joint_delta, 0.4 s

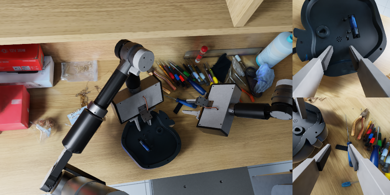R joints 121 -99 -145 -91 17 77 0, 326 155 79, 36 51 -78, 87 -49 7, 33. L joints -99 -69 123 -117 -54 120 101, 283 311 58, -44 -20 -88, -40 91 0, 32. Camera 103 406 804, 34 -14 -93, -12 -99 11

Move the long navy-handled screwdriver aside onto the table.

R593469552623609617406505 L500500500500500500500499
